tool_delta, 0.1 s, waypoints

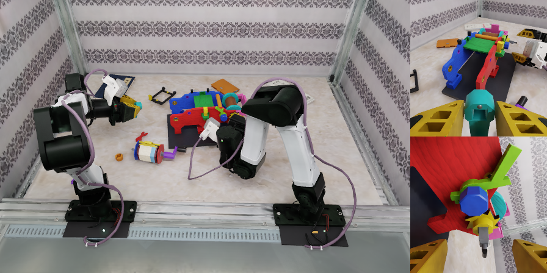R 98 736 839, 14 7 99, 35 -94 2, 56. L -221 632 808, 83 29 47, 49 2 -87, 24. Camera 820, 0 69 73, 100 0 0

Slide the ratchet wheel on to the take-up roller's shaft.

R495504491501500500501 L500500500499500499476
